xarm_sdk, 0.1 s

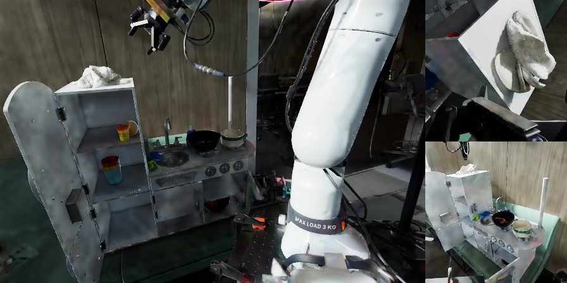R 630 -140 526, 73 16 -67, 65 14 75, 90. Camera 17 516 418, 42 -85 -31, -90 -43 -4
arm.set_servo_cartesian([629.6, -140.3, 525.7, 131.8, -0.1, 102.4])
arm.set_gripper_position(846)

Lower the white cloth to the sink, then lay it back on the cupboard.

arm.set_servo_cartesian([630.6, -140.8, 525.0, 132.3, -0.3, 102.7])
arm.set_gripper_position(850)
